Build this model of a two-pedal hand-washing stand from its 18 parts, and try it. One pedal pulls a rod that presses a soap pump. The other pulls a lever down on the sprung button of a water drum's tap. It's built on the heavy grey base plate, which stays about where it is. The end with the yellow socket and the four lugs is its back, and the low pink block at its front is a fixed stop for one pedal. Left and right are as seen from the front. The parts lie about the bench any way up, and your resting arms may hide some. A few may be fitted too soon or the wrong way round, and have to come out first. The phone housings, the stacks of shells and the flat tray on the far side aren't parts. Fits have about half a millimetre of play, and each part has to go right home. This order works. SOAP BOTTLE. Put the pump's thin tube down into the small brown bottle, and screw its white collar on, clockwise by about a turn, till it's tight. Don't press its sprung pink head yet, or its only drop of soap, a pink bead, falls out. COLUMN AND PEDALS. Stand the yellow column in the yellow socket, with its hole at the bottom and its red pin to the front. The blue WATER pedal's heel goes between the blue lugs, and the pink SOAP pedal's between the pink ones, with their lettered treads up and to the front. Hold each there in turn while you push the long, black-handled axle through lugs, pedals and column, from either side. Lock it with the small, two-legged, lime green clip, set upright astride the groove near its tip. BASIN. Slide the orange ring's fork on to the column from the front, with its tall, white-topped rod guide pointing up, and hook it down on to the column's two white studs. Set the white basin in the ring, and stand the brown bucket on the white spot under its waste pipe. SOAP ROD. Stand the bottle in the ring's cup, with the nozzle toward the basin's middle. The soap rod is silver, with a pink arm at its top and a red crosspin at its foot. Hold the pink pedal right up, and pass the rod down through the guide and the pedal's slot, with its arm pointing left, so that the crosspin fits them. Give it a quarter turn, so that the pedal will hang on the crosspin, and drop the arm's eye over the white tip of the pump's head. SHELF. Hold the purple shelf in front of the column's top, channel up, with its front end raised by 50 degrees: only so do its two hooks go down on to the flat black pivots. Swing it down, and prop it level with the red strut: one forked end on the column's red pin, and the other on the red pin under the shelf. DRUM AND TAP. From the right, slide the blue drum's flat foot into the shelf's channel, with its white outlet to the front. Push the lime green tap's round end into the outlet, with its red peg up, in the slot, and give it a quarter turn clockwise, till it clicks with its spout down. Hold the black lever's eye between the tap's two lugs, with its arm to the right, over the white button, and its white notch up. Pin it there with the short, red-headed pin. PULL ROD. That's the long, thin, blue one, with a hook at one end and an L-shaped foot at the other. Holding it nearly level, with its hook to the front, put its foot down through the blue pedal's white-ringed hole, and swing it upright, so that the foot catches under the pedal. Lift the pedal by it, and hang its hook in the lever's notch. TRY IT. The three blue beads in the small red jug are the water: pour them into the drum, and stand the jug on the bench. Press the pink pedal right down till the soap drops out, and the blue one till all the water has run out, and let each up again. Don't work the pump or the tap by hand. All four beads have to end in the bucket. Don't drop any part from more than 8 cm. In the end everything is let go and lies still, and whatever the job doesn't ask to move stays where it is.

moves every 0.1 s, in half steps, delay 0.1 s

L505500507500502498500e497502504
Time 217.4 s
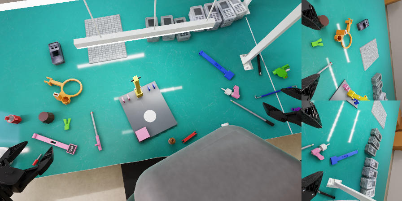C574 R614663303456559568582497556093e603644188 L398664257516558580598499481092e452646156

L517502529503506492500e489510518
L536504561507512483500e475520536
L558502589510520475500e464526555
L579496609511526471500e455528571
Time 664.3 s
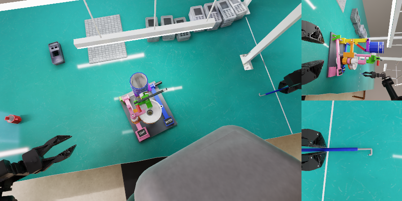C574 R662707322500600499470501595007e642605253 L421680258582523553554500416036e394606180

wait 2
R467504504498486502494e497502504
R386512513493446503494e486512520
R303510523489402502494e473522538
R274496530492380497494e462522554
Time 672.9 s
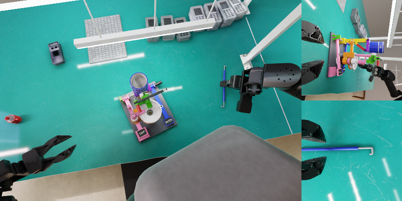C574 R596712330499596527401495513032e640605256 L421680258582523553554500416036e394606180

R502520500
R500514498500500500469
R501506496500500500469
R500502498498500500478
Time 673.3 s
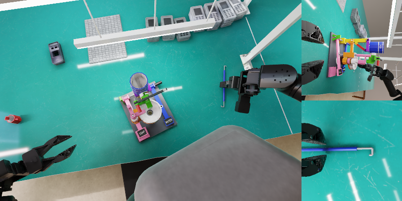C574 R596715330499596527401495513015e639606257 L421680258582523553554500416036e394606180

R500502498498500500494
R498502498500500500494
R498502498500500500494
R501490496
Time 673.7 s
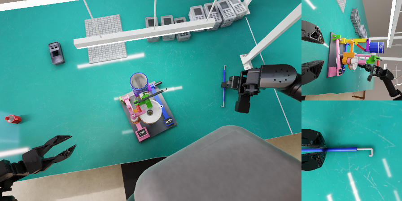C574 R596715330499596527401495513007e639606257 L421680258582523553554500416036e394606180

R500476498
R500468502
R497466506
R499466504
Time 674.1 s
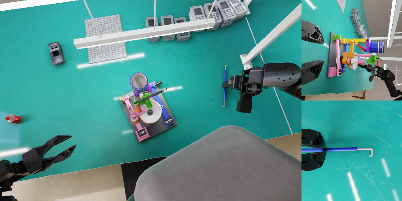C574 R596711329499596526401495513007e640604256 L421680258582523553554500416036e394606180

R499468504
R499478506
R497490504
R498496502
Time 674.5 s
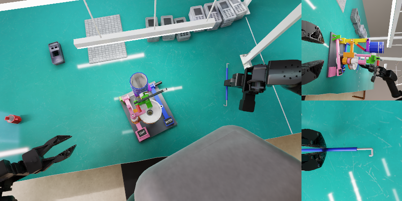C574 R596707330499596527401495513007e641602256 L421680258582523553554500416036e394606180

R499496504
R499496504
R499496504
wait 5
R485502493499496504494e500500500
R443502478495484515494e497500504
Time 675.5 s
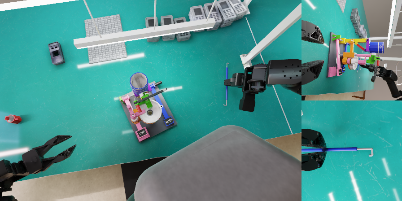C574 R595707330498596527401494513007e641602256 L421680258582523553554500416036e394606180

R395500449491470529494e497500508
R361492425487462540494e496500510
R349482399482458544494e494500511
R358468384480458543494e494498513
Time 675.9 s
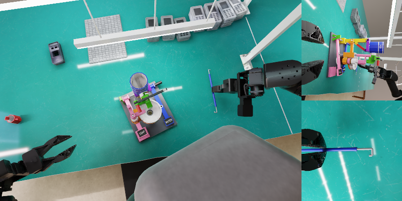C574 R573705318471594516404471492007e641602257 L421680258582523553554500416036e394606180

R380460384479462541494e494498511
R413462402482470531494e494500511
R452476439489480518494e497500508
R480492472495492507494e497500504
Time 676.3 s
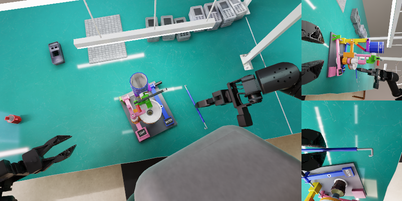C574 R551698297446584494419446476007e640601259 L421680258582523553554500416036e394606180

R497500495
hold
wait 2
R496502497500500502494e498504502
R485504493497498508494e495510503
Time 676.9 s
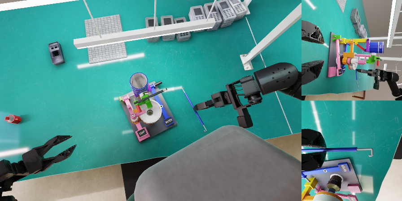C574 R549697295444582491421444476007e639602260 L421680258582523553554500416036e394606180

R471508489491498515494e489522506
R460512483488498522494e484534509
R453514478485498528494e481542507
R449514469480500531494e477550504
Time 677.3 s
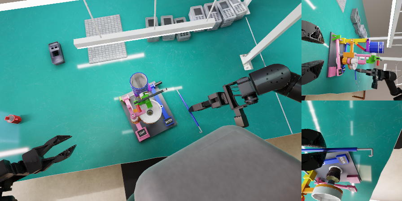C574 R542698292434573485430432478007e637606260 L421680258582523553554500416036e394606180

R447512466478502535494e474558500
R450510463475504536494e472560495
R454506464473506538494e471562489
R462502463471508538494e471562483
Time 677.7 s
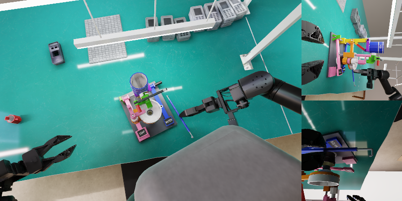C574 R531698286417550476451413491007e632617260 L421680258582523553554500416036e394606180

R469502466472512536494e473558477
R477502468472512532494e474554473
R487502469475512526494e478546474
R491498480480512523494e482538475
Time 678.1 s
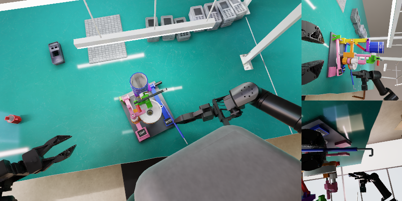C574 R525697279405522476475404512007e627628256 L421680258582523553554500416036e394606180

R497500483483510517494e485528479
R498502489490506510494e490518488
R501504494e495508495
hold
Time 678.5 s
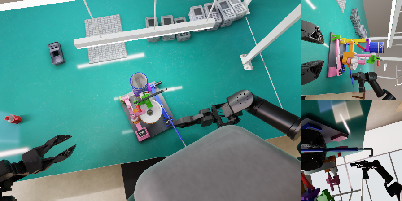C574 R524696276402509480486403522007e624633253 L421680258582523553554500416036e394606180

hold
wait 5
R500506498
R500508498
R500510498
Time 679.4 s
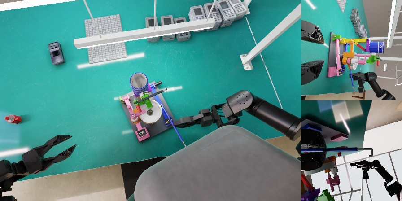C574 R524697276402509480487403522007e624634253 L421680258582523553554500416036e394606180

R500510498
R500510498
R500508500
R500508500
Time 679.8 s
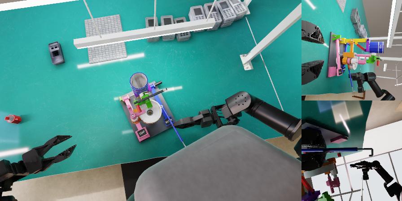C574 R524699276402509480487404523007e623634253 L421680258582523553554500416036e394606180

R500508500
R500506500
R500508500
R500508500
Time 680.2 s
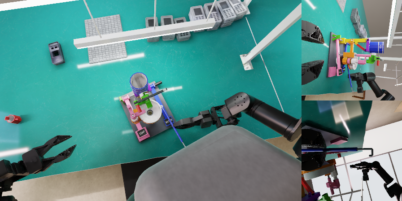C574 R524700275402509480487404523007e622635253 L421680258582523553554500416036e394606180

R500508500500500498494
R500508500
R500506500
R500504500
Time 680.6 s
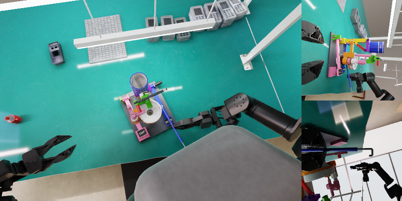C574 R524701275402509480486404523007e622635253 L421680258582523553554500416036e394606180

R500504500
R500504500
R502504500
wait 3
R499490506489500494494
R496480510477500490494
R496476511481500493494
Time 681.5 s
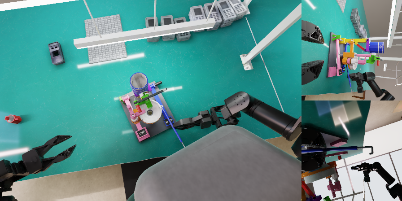C574 R524701275403511479483406529007e622635253 L421680258582523553554500416036e394606180

R496478513481502493494
R496474513477502490494
R498478512481500491494
R498480514483500493494
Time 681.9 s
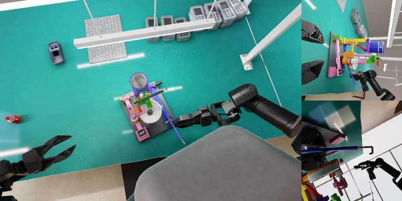C574 R523696277404514478477413543007e621634256 L421680258582523553554500416036e394606180

R495478515479500490494
R496480513481500493494
R496480513481500493494
R493478517477500490494
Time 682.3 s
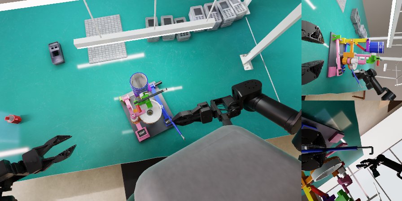C574 R522692280405517475472421555007e621632259 L421680258582523553554500416036e394606180

R493482515483500491494
R497492506493500495494
R498496502
hold
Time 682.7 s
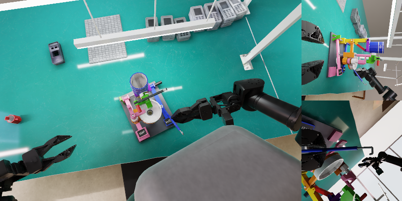C574 R521690282406520474468428562007e622630261 L421680258582523553554500416036e394606180

hold
hold
R496490510488502498494
R493482517477502494494
R493486517479502492494
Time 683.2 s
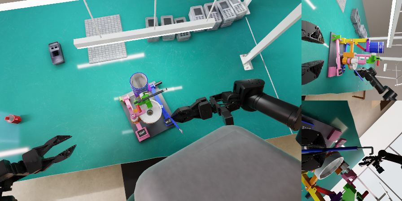C574 R520689283406520473467433567007e622629262 L421680258582523553554500416036e394606180

R493486517479500492494
R489480514477498490494
R490484512483498491494
R490484512483500493494
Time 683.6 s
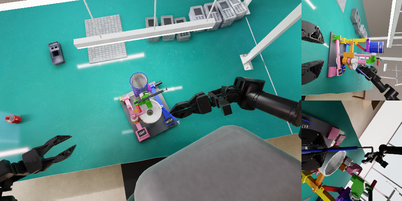C574 R519686287407522471463447576007e621627265 L421680258582523553554500416036e394606180

R489484518477500490494
R489482518477498490494
R489484518479498490494
R486484520479500490494
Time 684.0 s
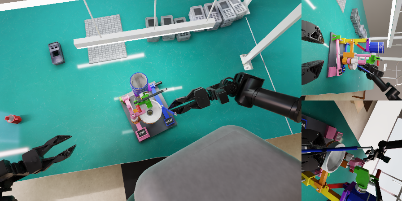C574 R517684291409524467460463584007e621624268 L421680258582523553554500416036e394606180

R484484520479500490494
R486484520479500492494
R486484520481500493494
R485484518483500493494
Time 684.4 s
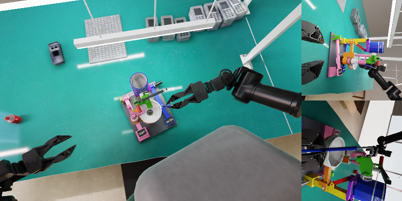C574 R515682295411526463458480588007e621622271 L421680258582523553554500416036e394606180

R488486510490498496494
R489480506496500497494
R489474504495500495494
R489466506496500497494
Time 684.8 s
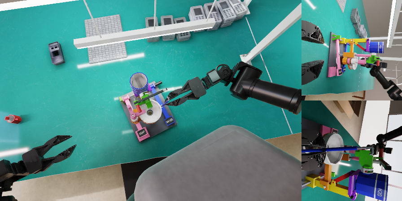C574 R514680297412528461457489590007e620620272 L421680258582523553554500416036e394606180

R491464505
R495464505
R497476506
R495476505
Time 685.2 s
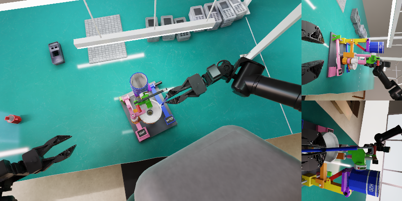C574 R513675298413528461457491590007e622617273 L421680258582523553554500416036e394606180

R495470503502500502494
R497474504
R497486504
R498494502
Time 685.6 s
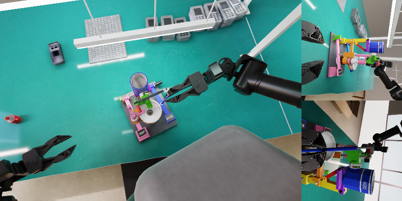C574 R513671298412528461457490589007e623615273 L421680258582523553554500416036e394606180

R496494501
R498494502
R498494502
R498494502
R498496502
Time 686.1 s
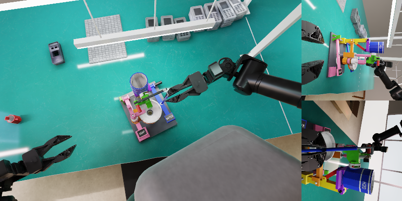C574 R512670298412528461457490590007e623615273 L421680258582523553554500416036e394606180

hold
hold
hold
R500500502500504500494
R498500502500508500494
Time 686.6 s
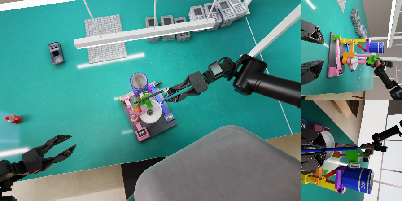C574 R512670299412528461457489590007e624615273 L421680258582523553554500416036e394606180

R500502502496506497494
R498504502494502497494
R497502506494500497494
R495500507492500497494
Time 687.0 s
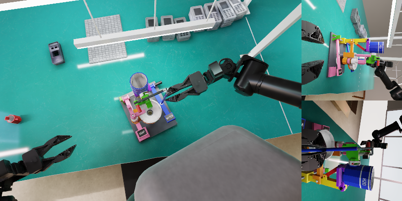C574 R512670299411528464460491591007e624614272 L421680258582523553554500416036e394606180

R496500510492500497494
R497502508
R499506504
R500508502498502498494
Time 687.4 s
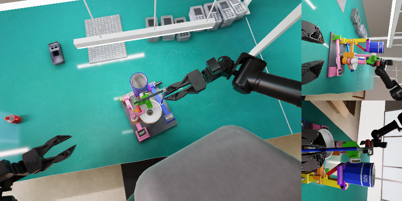C574 R511670300412528462459496591007e623614273 L421680258582523553554500416036e394606180

R500508500
R500506498
R500504498
R500504498
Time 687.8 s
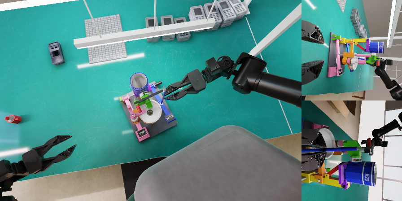C574 R511671301412528462460497592007e623615273 L421680258582523553554500416036e394606180

R498502498
R500502498
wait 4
R500504498
R500508498
R500508500
R500506502
R500508500
R500510500
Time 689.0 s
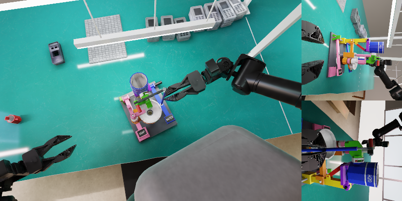C574 R511672300412528462460497592007e623615273 L421680258582523553554500416036e394606180

R500510500
R500506500500500500526
R500504500500500500526
R500502500500500500521
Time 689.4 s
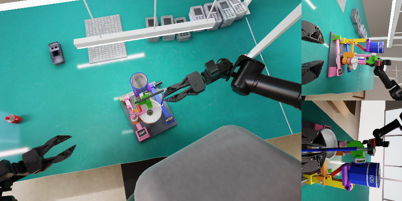C574 R511674300412528463460497592017e622616273 L421680258582523553554500416036e394606180

R500502502500500500508
R500500502
hold
hold
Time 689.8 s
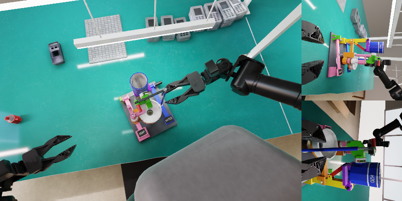C574 R511674300412528463460497592032e622616273 L421680258582523553554500416036e394606180

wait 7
R517496507e507496497
R545486520e517488493
R556484528e520484491
R531492520e511490494
R507496507
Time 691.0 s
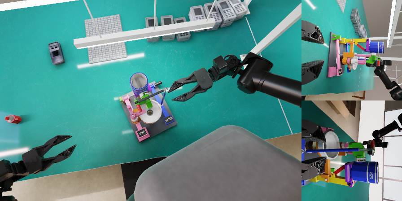C574 R519672303412528462460498592032e624614272 L421680258582523553554500416036e394606180

hold
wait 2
R518494513513498498500e506490499
R567482546538490490500e521468497
R625468587563484476500e536444492
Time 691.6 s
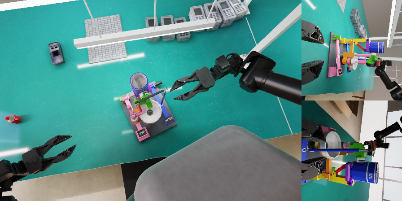C574 R522671305413532462457491590032e626612272 L421680258582523553554500416036e394606180

R663456611575484466500e543432485
R663452603567486467500e540436482
R616466571543492475500e525458486
R549484531516498489500e511482494
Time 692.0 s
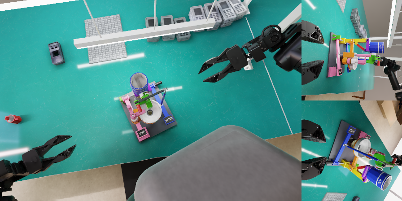C574 R552664323428564474442465573032e633601269 L421680258582523553554500416036e394606180

R509496506
hold
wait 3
L502502500e500502500
L510508502497506504500e499500506
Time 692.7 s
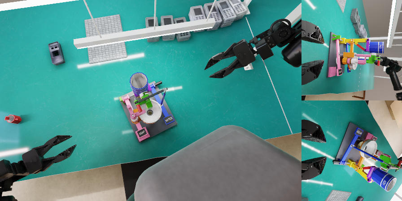C574 R556663325430568477441463572032e634599269 L421680258582523553554500416036e394606180

L521516506495512507500e496498513
L527520511494518511500e494496521
L529526509493522517500e492494525
L523534510492524523500e491490527
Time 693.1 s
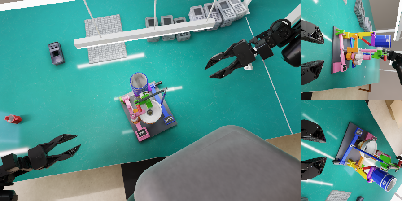C574 R556663325430568477441463572032e634599269 L425684258585531543546499411036e393605183

L512540510491526529500e491486531
L496544511492526535500e491482531
L476546512495524542500e489476529
L453546516496522548500e490472525
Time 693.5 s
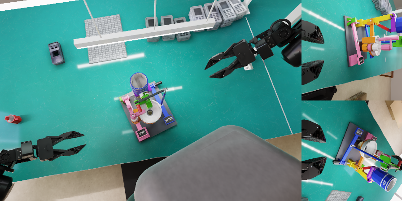C574 R556663325430568477441463572032e634599269 L426694259581553525528502404036e391602188

L428542520499520555500e490468521
L405532530502516557500e491468517
L386522535506514558500e494468511
L373506543511510557500e495470507
